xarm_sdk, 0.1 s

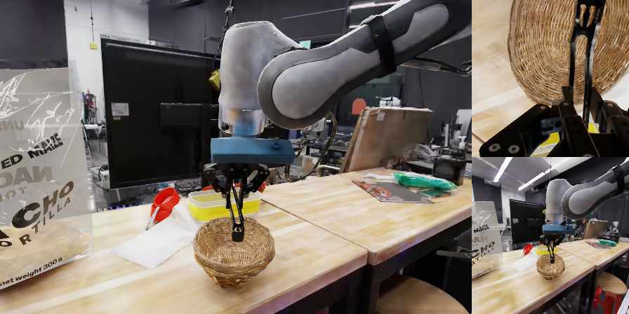R 410 278 149, 25 -13 -96, 48 88 0, 23. Camera -32 604 345, 79 -58 -18, -59 -81 4
arm.set_servo_cartesian([409.7, 278.4, 148.5, 179.8, 16.5, 151.3])
arm.set_gripper_position(220)

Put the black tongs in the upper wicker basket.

arm.set_servo_cartesian([408.4, 278.2, 131.8, 179.9, 16.4, 151.5])
arm.set_gripper_position(4)
